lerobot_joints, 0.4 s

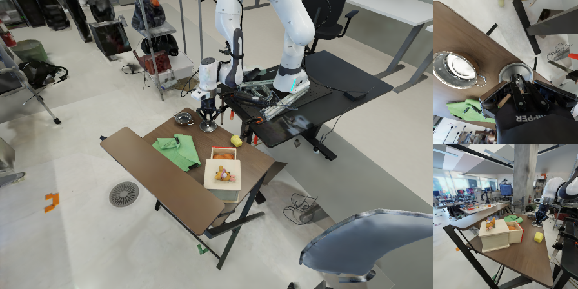R joints -30 40 21 -132 -31 173 -42, 519 13 24, 11 16 -98, -85 52 -1, 18. Camera 892 842 895, -30 -58 -76, -89 46 0
{"j1.pos": -29.9, "j2.pos": 40.0, "j3.pos": 20.9, "j4.pos": -131.7, "j5.pos": -31.3, "j6.pos": 173.4, "j7.pos": -41.8, "grip.pos": 20}

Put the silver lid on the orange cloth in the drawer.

{"j1.pos": -28.7, "j2.pos": 27.6, "j3.pos": 30.2, "j4.pos": -134.6, "j5.pos": -26.6, "j6.pos": 160.2, "j7.pos": -35.3, "grip.pos": 0}
